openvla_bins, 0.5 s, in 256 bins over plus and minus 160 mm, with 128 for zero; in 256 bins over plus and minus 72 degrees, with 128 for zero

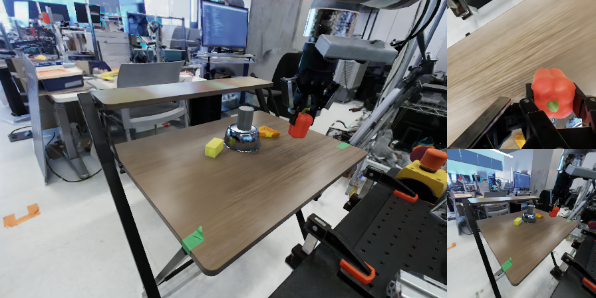R 184 -68 513, -10 87 48, -97 1 -23, 42. Camera 282, 8 -88 -48

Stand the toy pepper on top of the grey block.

64 74 169 130 111 119 3
